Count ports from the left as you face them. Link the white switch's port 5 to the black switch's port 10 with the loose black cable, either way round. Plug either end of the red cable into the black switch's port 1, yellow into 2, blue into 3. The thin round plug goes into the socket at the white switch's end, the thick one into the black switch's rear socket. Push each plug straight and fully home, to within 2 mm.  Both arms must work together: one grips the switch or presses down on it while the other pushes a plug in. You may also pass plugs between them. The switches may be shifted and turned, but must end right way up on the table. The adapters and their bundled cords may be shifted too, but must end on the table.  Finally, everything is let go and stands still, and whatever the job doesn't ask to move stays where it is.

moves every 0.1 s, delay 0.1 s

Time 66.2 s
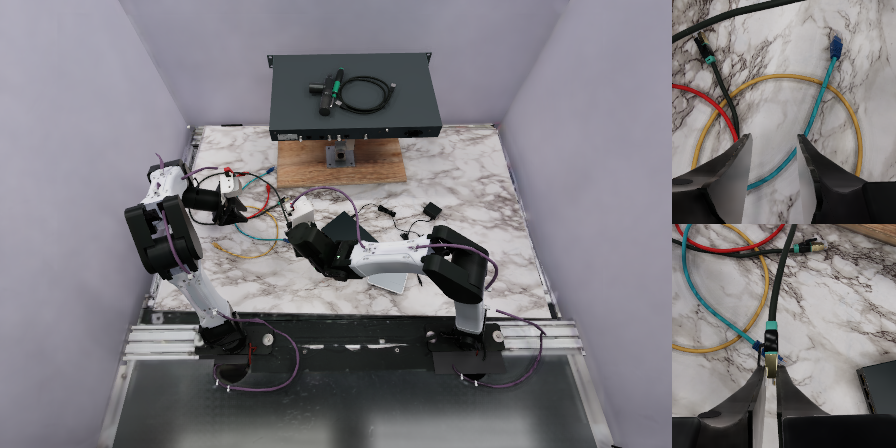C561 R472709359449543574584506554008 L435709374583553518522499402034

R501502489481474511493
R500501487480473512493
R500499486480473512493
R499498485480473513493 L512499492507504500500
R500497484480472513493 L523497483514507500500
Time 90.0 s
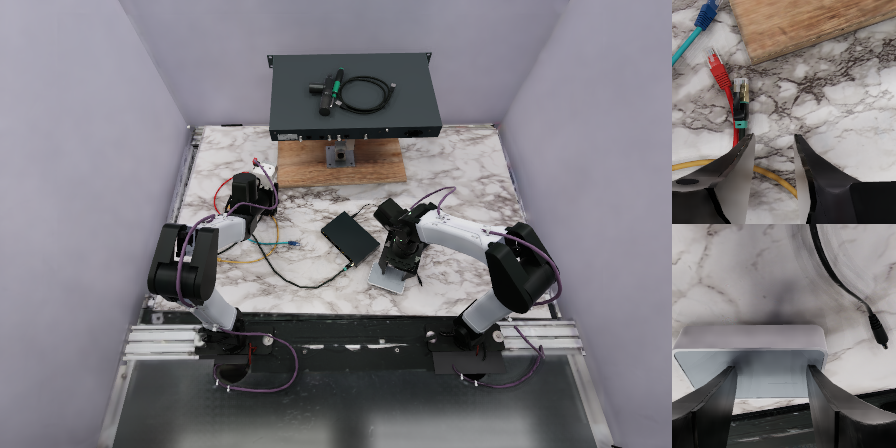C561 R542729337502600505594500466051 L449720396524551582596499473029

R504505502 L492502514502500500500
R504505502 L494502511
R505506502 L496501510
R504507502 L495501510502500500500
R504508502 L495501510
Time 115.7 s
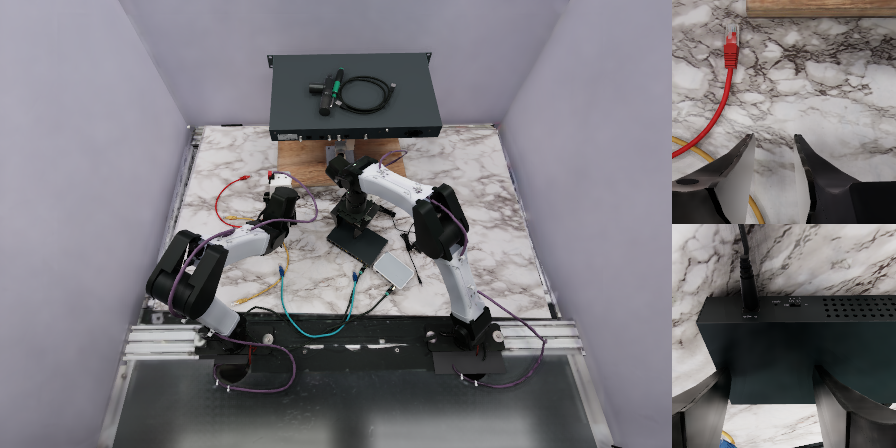C561 R510728372502600504582501442059 L459721385492554584600502508029

R500508498 L488497535506506497500
R500508498 L489495531506505497500
R501508498 L495493528507506498500
R500508498 L500490525507507498500
R500508498 L499490526507506498500
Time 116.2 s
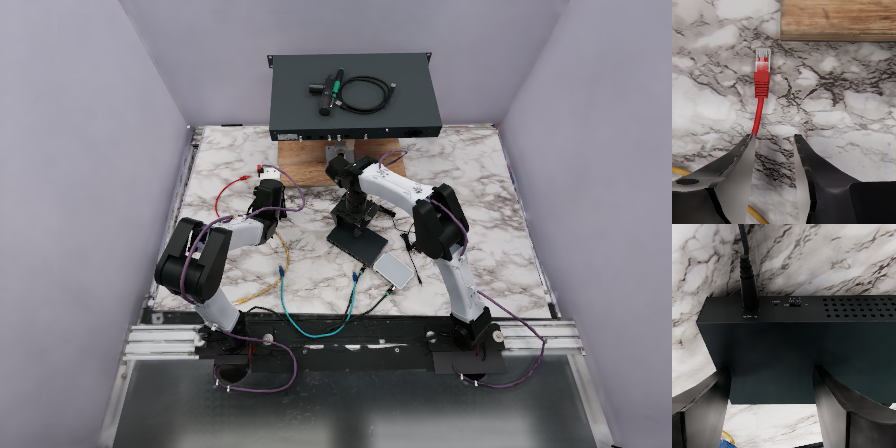C561 R510728372502600504582501442059 L450725393492555583600501509029

R500508498 L497490523506505498500
R501508498 L499490520506505498500
R500508498 L502490517506505498500
R500508498 L504490516506506498500
R500508498 L504490515506505498500
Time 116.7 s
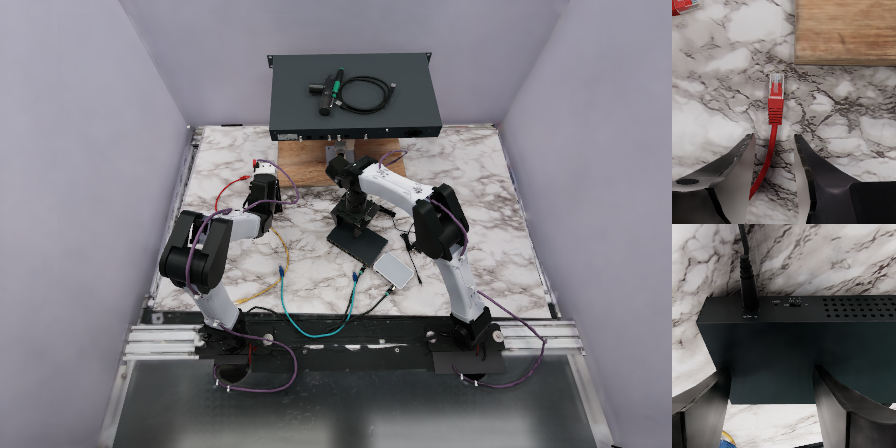C561 R510728372502600504582501442059 L447726398492554584600501509029

R500508498 L503490515506505498500
R500508498 L503490516506505499500
R500508498 L504489514506505499500
R501508498 L506489512506505499500
R501508498 L508488510506505499500
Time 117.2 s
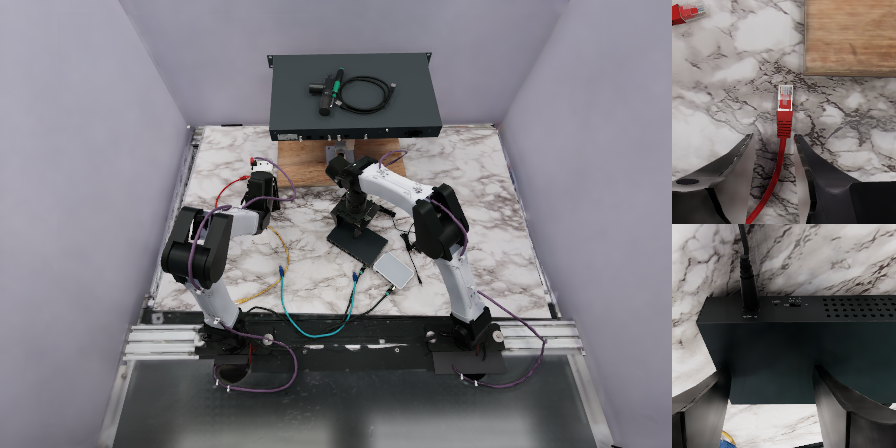C561 R510728372502600504582501442059 L445726401492554583600501510029

R500508498 L508488509506505498500
R500508498 L508488509506505498500
R500508498 L508488509506505499500
R501508498 L507489508506504499500
R500508498 L505491506504503499500
R500508498 L503494503503502499500
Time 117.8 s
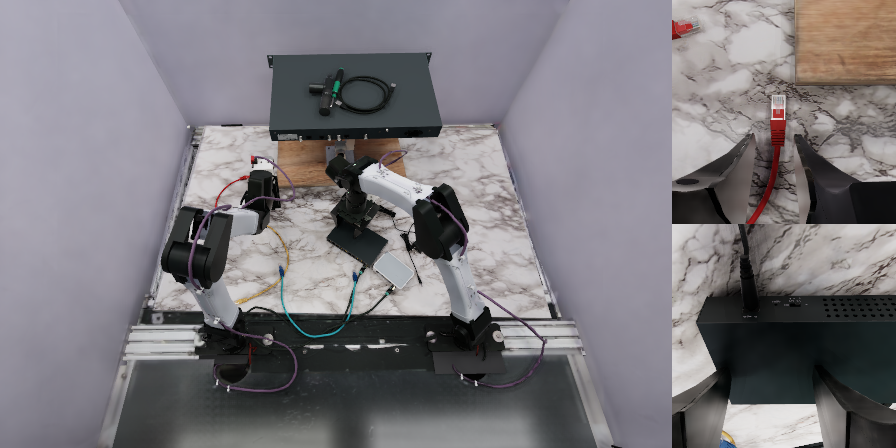C561 R510728372502600504582501442059 L446724402495551586600499506029

R501508498 L502497501
R500508498
R501508498
R500508498 L499501498
R500508498 L499501498
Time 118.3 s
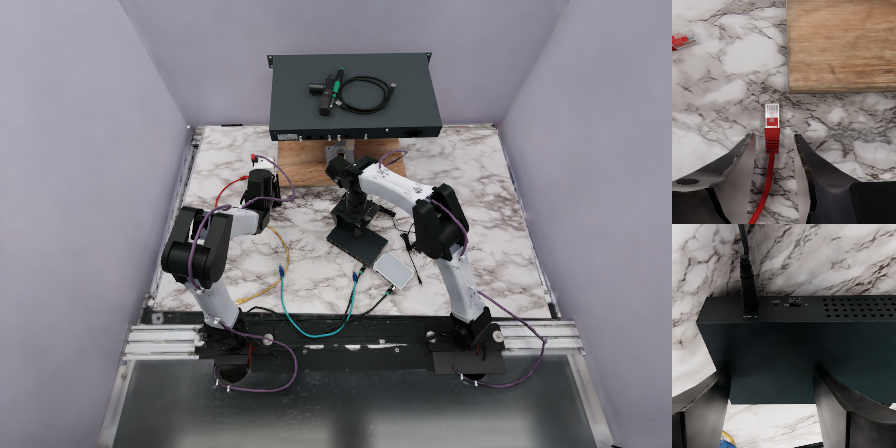C561 R510728372502600504582501442059 L447723403497549587600499505029

R500508498 L499501498
R500508498 L499501498
R501508498 L499501498
R501508498 L499501498
R500508498 L499501498
R500508498 L499501498
R500508498 L499501498
R501508498 L499501498
R500508498 L499501498
R500508498 L499501498
R500508498 L499501498
R500508498 L499501498
R501508498 L499507498499500500495
R501508498 L499512499499500500495
R500508498 L499511500
R500508498 L499513502
R500508498 L500516503
R500508498 L500519502
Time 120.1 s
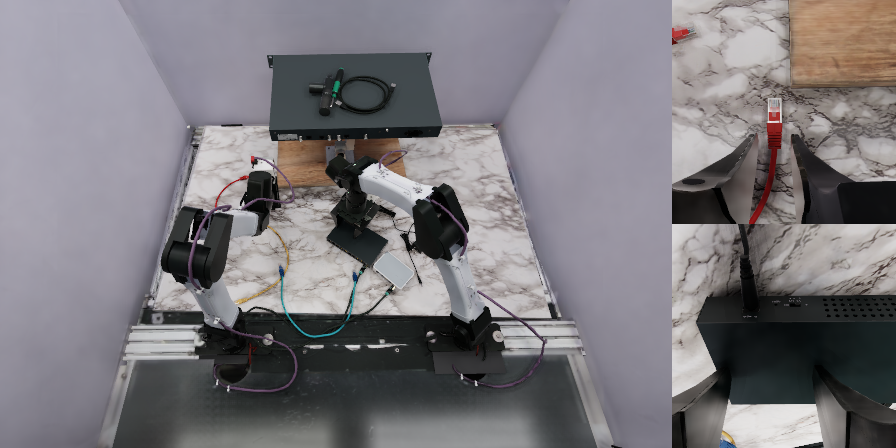C561 R510728372502600504582501442059 L446725403496550587600499505025

R500508498 L500517502
R500508498 L500515502
R501508498 L501513503
R501508498 L501515503
R500508498 L501518502
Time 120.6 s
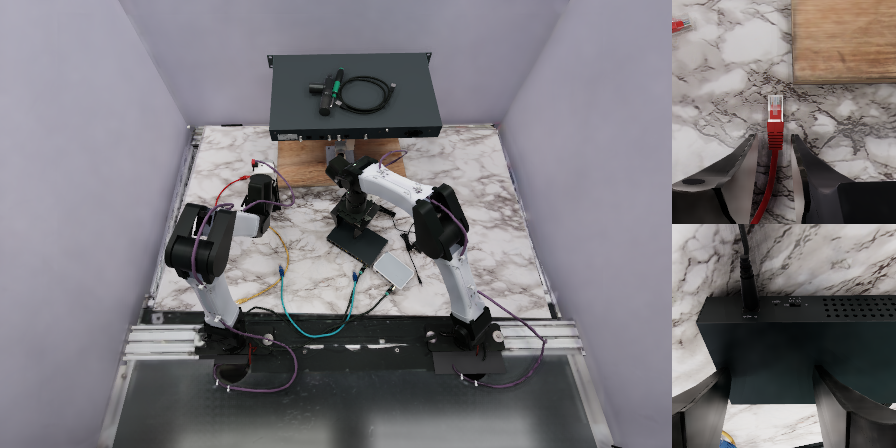C561 R510728372502600504582501442059 L446728403496550587600499505025

R500508498 L501515502
R500508498 L500511502
R500508498 L500508502
R501508498 L501507502
R500508498 L501508501
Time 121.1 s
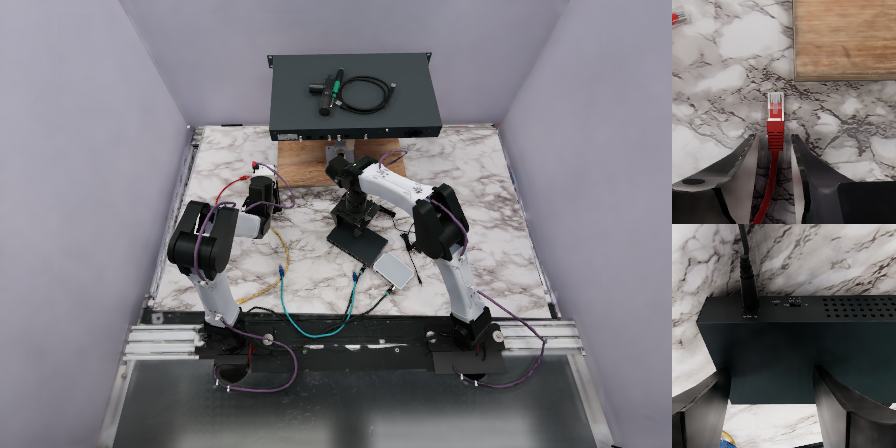C561 R510728372502600504582501442059 L446730403496550587600499505025

R501508498 L501509501
R500508498 L501508501
R500508498 L501506500
R500508498
R500508498
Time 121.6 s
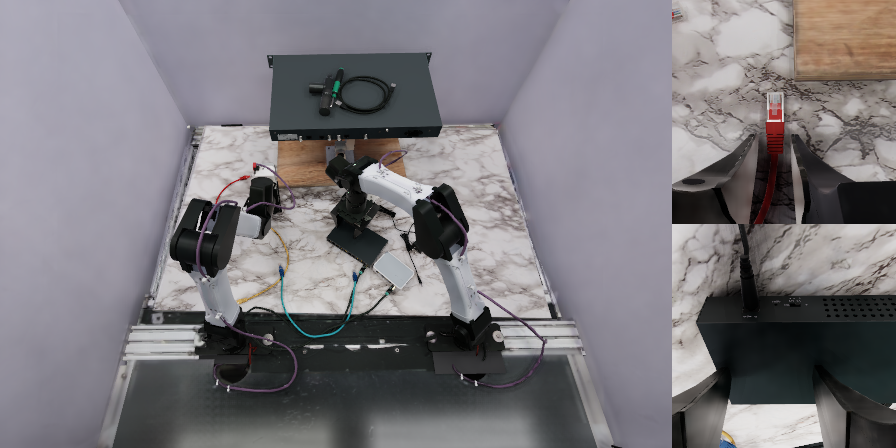C561 R510728372502600504582501442059 L446732403496550587600499505025

R500508498
R500508498 L500501499500500501475
R501508498 L500501499500500501475
R501508498 L500501499500500501485
R500508498 L501501499499500500490
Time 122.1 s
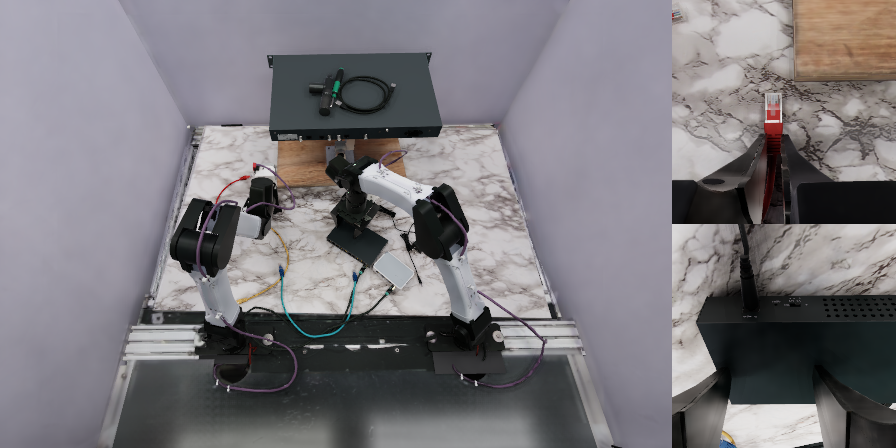C561 R510728372502600504582501442059 L446732403496549587600499505011

R500508498 L501501499499500501490
R500508498 L501501499499500500490
R501508498 L500492499
R500508498 L499483500
R500508498 L499475499
R500508498 L500466500
R500508498 L509464491501505500490
R501508498 L519463483504510499490
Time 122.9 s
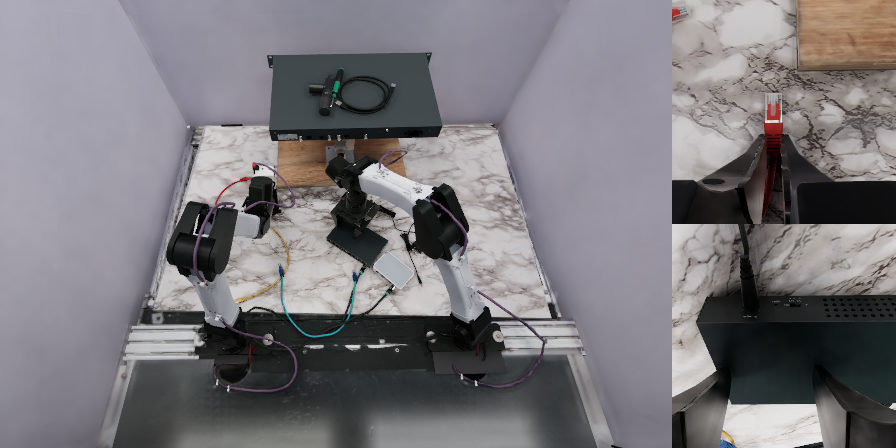C561 R510728372502600504582501442059 L446730401496553585600500505011

R500508498 L527467473504514499490
R500508498 L523478475502512499490
R500508498 L525483473501513500490
R500508498 L525484472501514500490
R501508498 L529483464501516500490
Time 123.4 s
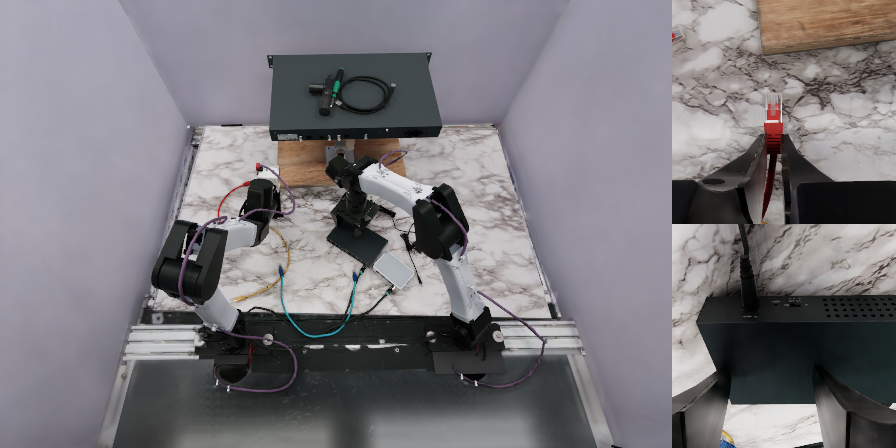C561 R510728372502600504582501442059 L452723393506551586600499493011

R501508498 L524482474502513499490
R500508498 L525480475503513499490
R500508498 L525483472502514499490
R500508498 L529486463500516499490
R500508498 L523486471501513499490
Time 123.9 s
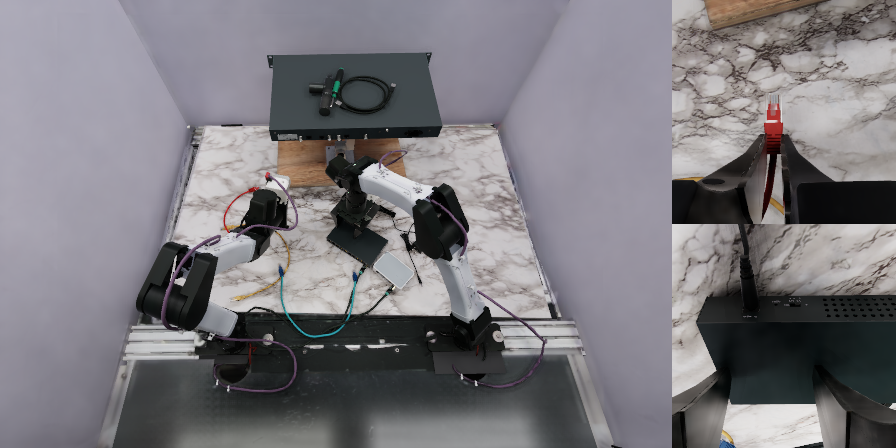C561 R510728372502600504582501442059 L461719382520551584597500477011

R500508498 L523485472501512499490
R501508498 L523489469500513500490
R500508498 L528490462500515500490
R500508498 L521490471500512499490
R500508498 L520492471500511499490
